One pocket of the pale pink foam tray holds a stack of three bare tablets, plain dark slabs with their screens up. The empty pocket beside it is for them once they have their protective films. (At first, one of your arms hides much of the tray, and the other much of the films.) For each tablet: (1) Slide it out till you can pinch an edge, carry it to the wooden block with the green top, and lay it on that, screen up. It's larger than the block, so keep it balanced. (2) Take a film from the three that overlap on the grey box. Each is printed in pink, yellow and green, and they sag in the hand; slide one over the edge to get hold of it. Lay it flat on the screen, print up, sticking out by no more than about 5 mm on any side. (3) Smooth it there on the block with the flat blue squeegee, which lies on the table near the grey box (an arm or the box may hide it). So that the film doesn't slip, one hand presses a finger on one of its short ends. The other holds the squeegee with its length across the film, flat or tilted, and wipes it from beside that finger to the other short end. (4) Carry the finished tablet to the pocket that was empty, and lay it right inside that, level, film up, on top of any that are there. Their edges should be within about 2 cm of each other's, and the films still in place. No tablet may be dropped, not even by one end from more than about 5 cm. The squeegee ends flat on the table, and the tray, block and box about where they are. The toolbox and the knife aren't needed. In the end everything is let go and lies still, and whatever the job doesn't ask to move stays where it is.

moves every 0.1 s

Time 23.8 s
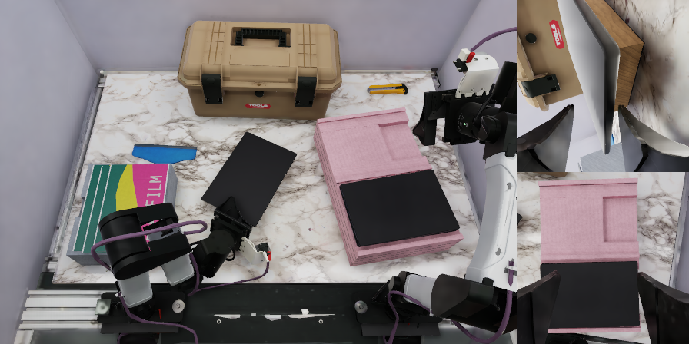C561 R594661367488565575599500515084 L485730351545533583483594472045

hold
L499500497
L497500494
L493500487499500500500
L490498480
L490494478498500499500
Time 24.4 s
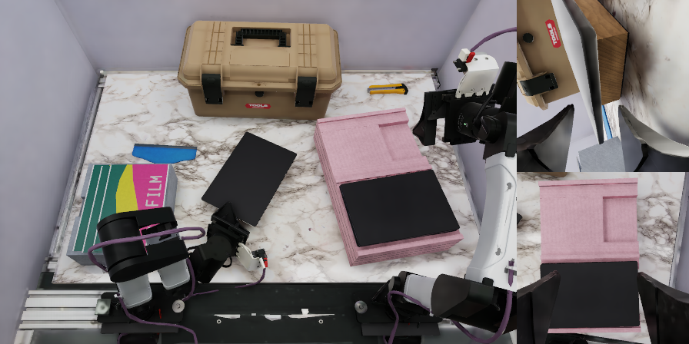C561 R594661367488565575599500515084 L483730347546535582480594471045

L488491478497499499500
L489487484495498500500
L488486487492497503500
L487488490490497508500
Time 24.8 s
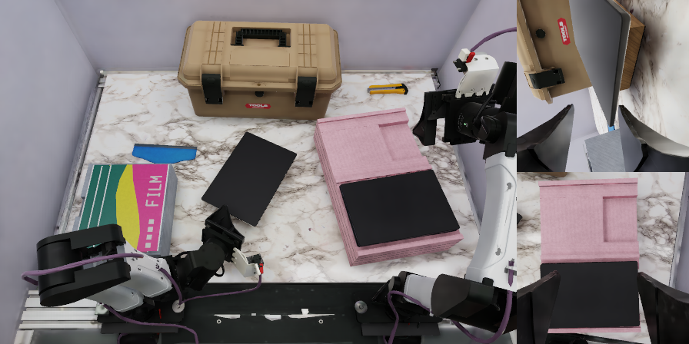C561 R594661367488565575599500515084 L481723342548533581486594470045

L487490490488498511500
L490491492487498513500
L488493493486497514500
L483494501482492513493
